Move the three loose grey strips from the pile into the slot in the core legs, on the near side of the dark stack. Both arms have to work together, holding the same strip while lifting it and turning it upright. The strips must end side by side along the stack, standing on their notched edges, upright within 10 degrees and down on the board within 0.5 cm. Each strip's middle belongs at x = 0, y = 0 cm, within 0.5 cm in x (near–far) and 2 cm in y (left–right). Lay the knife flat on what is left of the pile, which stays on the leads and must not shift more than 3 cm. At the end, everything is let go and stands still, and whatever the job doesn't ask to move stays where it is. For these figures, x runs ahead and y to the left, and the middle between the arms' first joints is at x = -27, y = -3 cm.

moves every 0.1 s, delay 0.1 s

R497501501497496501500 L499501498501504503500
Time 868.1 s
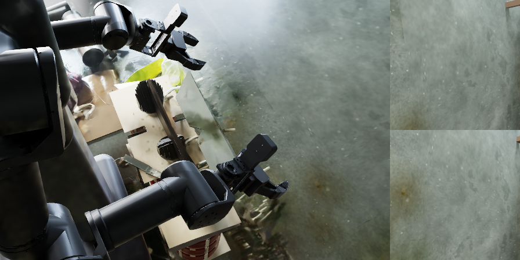C557 R555708358567559545555500417094e443644292 L511709460579557521524502403095e386645420

R495503502495493503500 L498503496502508505500
R495502504492489503500 L500502494503511507500
R493502506490486504500e529492477 L499503492503514510500e501493537
R492502506490486504495e532491478 L500502492503515510495e504491541
R493502506490485504495 L499502493504515510495
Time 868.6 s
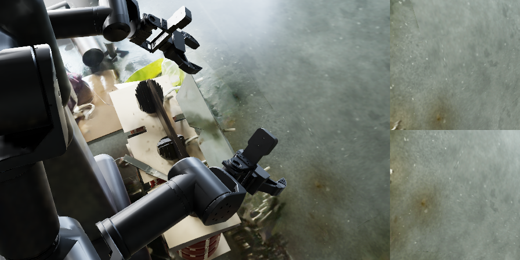C557 R551711359555569547569495428094e451642286 L509712457573567509506507400095e386644430

R490503508491485505494 L500503489503516510493
R493502505490486503500 L500502492504516510495
R492503505490486504500 L499503494504515510495
R492503506490485504500 L498505492504515510500
R493503505489486504500 L498505493504515510500
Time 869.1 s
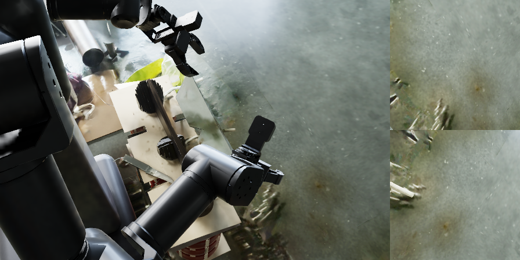C557 R545713362535582546586491450088e466638282 L507715452559580494476511404087e392639445

R492505504489486504500 L498504493504514511500
R492504505490485504494 L498504494504514511500
R492505503489486505494 L499503493504515510500
R493505504489486504493 L498504495504515510494
R494504504490486504500 L498505494504515510494
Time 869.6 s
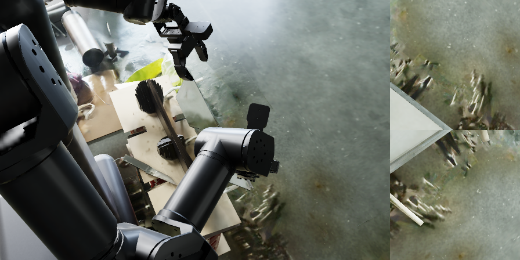C557 R540716364515592536597493476083e480633285 L505717447540591485449508415085e403634454

R493505502490486504500 L498505495504515510493
R494505502489486504500 L498505495504515511500
R493505502489485504500 L499504495504515510500
R493504504490485504500 L500503493504515510500
R492505505490486504494 L499504493504515510500
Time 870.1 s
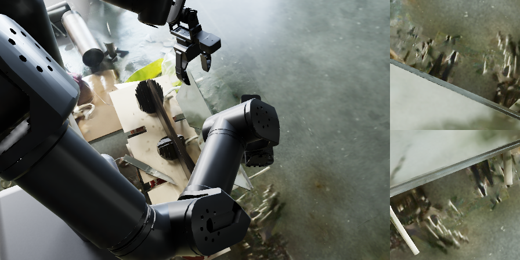C557 R535719366499598520600501503080e493627293 L503720443516597483426501432078e417629458

R492505505489486504494 L500504493504515510500
R493504504490487504493 L499504495503513509494
R496503503492489503500 L500503496503511508494
R497503502494491502500 L499503498503509507495
R497503502494491502500 L500502496502509506500
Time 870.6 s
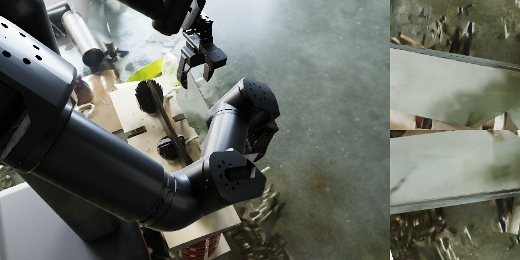C557 R530721368488599503596511525073e499622304 L501723439496599487413490451074e429625456

R496503502493491503500 L499502497502509506500
R496502503494491503500 L499502497503509506500
R498502502496494501500 L500502498502507504500
L501501499501503501500
L501500502
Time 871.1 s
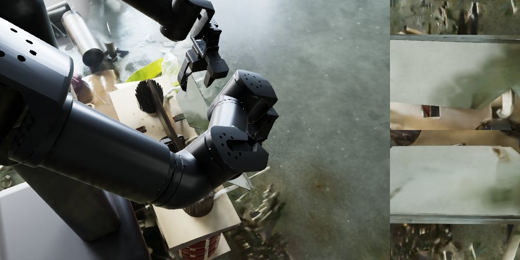C557 R528722369484598492592518536072e501620312 L500724437485598491409483463072e436623452

hold
hold
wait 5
R500502500500500500513 L500502500500500500512
R499505501500500500513 L499505501500500500513
R498507501500501500510 L499507501500500500510
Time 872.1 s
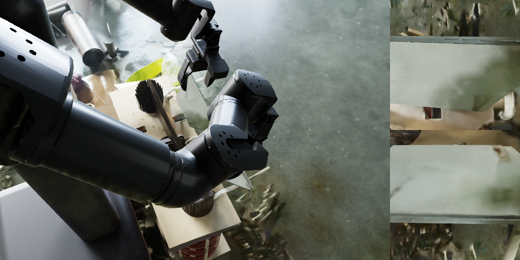C557 R528722369484598491591518536078e501621313 L501724438485599491408483463077e436623452

R497508501 L497508501
R497508501 L497508500
R497508501 L497508500499501501500
R497508501 L497508499
R497507501 L497508501
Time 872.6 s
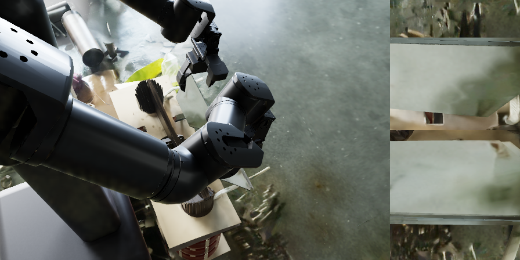C557 R528726370485598491592518536085e499622315 L501727439485599492408483464085e437624451

R496507501 L497509500
R496508501 L496509500
R497508501 L496508499
R497507501500502501500 L497508500
R497507501 L497508499500501500500
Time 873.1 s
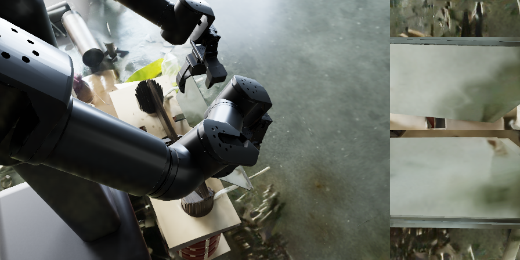C557 R527730370484598491592518536085e498623317 L500731440485599492408483464085e437625449

R497508501 L496508500
R497508500 L496509500
R497505500 L497507500
R497505500 L497506499
R497507500 L497508498
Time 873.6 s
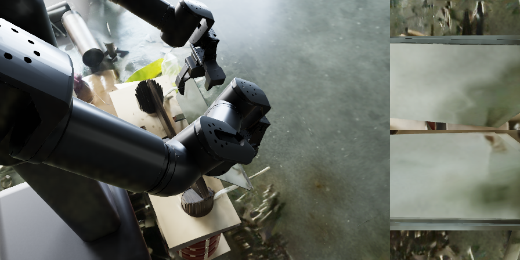C557 R526733370484598491592518535085e496624319 L500734440485599492408483465085e438625447

R497508499 L496509497
R497508499 L496508497
R498507499 L496508498
R497507499 L496508498
R498506499 L496507498
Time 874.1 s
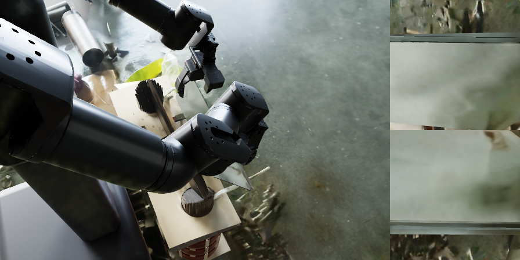C557 R525736370484598491592518535085e495625321 L499737440485599492408484465085e439626445

R497505500 L497506497
R498505500 L497506497
R498505500 L497506498
R498505499 L497506498
R498505499 L497506498
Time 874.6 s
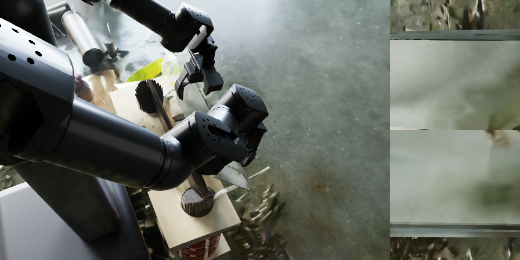C557 R525738370484598491592518535085e494626323 L499740440485599492408484465085e440627443

R497505499 L497506497
R500500500 L500500500
R500500500 L500500500
hold
hold
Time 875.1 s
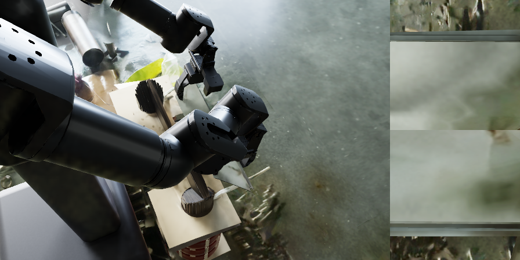C557 R525739370484598491592518535087e493626324 L499741440485599492408483465086e440627442

hold
R498501500 L498501498
R497502499 L497502497
R500499501501500500494 L500500499500500500495
R503497502501500500494 L503498501500500500495
R505496502500500500490 L504497502500500500490
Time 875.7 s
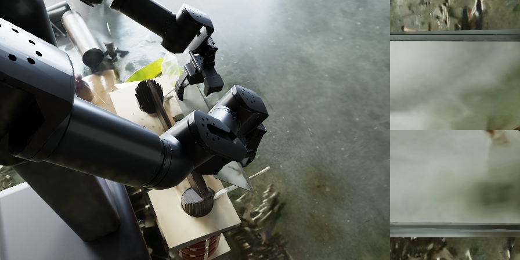C557 R525739370484598492592518535085e493626323 L499740439485599492408483465085e440627442

R507495503500500499491 L506496503500500500491
R508495503500500499488 L507495503500500499489
R509495503501500498490 L509495504501500499491
R508495502501500498488 L508495503501500499489
R508495503500500499490 L509495504501500498490
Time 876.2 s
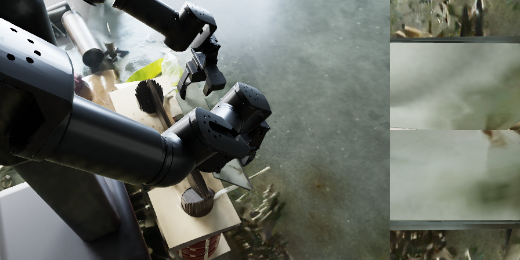C557 R526737371483598492592519535076e494625324 L500739440483598491408481465076e442626441

R509495502500500499488 L508495503501500498488
R510496502500500498491 L509495503500500499490
R509496502500500498489 L509495503500500499489
R510496502501500498490 L509495504501500498491
R509496502501500498488 L508496503501500498489
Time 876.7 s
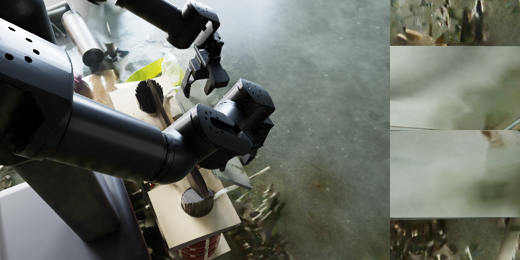C557 R528735372483598492592519534065e495624325 L502737440483598491408481465065e444625441

R509496502500500498490 L509496504501500498491
R510496502500500498488 L509496504501500498488
R509496502500500498490 L509496504501500498490
R509496502500500498488 L509496503500500499488
R510496502500500498490 L509496503500500499490
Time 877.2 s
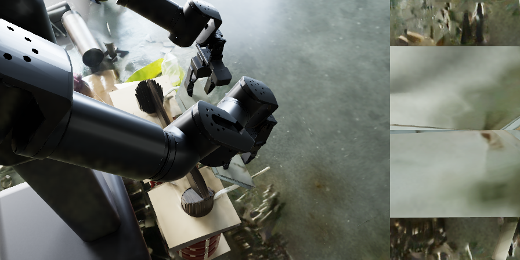C557 R530733373483598492592519534054e496623326 L504735441483598491408481465054e445624441

R510497501501500499488 L509496504501500498489
R509497501501500499491 L508496503501500498491
R503500499500500498512 L503500501501500498512
R498503497500500498514 L498503499501500498514
R493505496500500499511 L492504497500500500511
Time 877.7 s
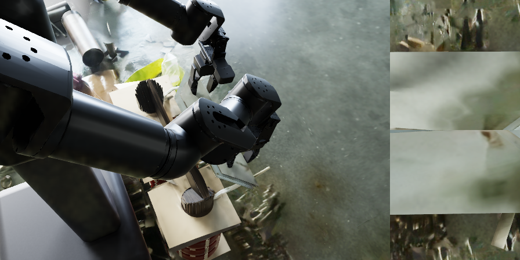C557 R532732374484598492592518534052e496622326 L506734442485599492408483465052e446623440

R494506496500500500522 L492506498500500500522
R496506497500500500519e501499500 L495507498500500500519
R497506497500500500514 L494507498500500500514
R498505496499499500505 L495507498499500500506
R498505497 L495506498e502499499
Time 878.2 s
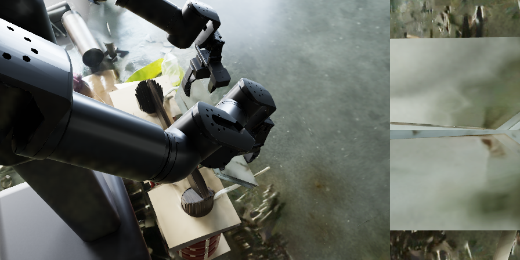C557 R529735372484598492592518535077e496623325 L503737441485599492408484466077e444625441

R497504499 L497504500
R498502499 L499500503
L500499502
hold
hold
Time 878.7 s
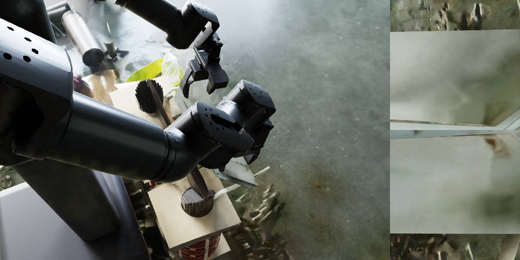C557 R529736372484598492592518535078e496624324 L502738440485599492408483466078e442625443

hold
R507496497503499492504 L501496506504498493500
R515491495506498485500 L502491511507497486500
R511491487507498484506 L494493512506499484506
R505493486507498485500 L491495511505501484506
R499497489504499491500 L491498507502501491505
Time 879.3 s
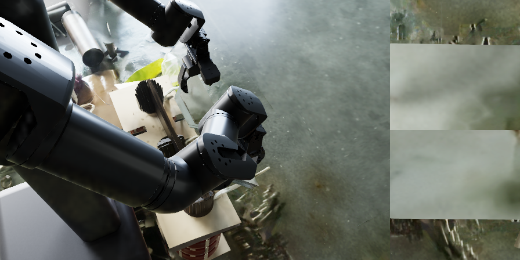C557 R534733368505600499593495537082e497625310 L503735447505600501408505462080e431626453

R500498492505500491500 L493500503502500491500
R505497490506500488500 L498499505505500487500
R502500486504500491500 L492502505504500491500
R500502495502500496500 L496504499501500496500
R501503499 L500504500
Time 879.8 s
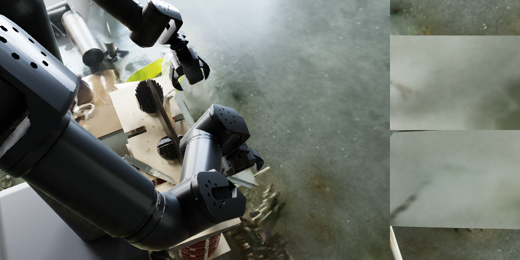C557 R535733363522597507590477537084e493627297 L500735450523597507410524464083e418627459

R504501501 L502503501
R505500503 L504501500
R507498503 L506499500
R507497502 L507498501
R507498503 L507498502
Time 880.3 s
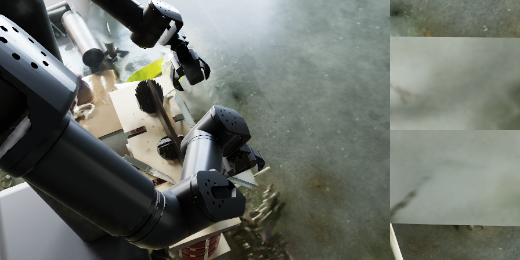C557 R536734363523597507590476536084e493627297 L501736451523597508410524463083e419628458

R508498504 L507498502
R506497504 L506498500
R505496503 L504498499
R504497503 L503499499
R504497503 L503499499
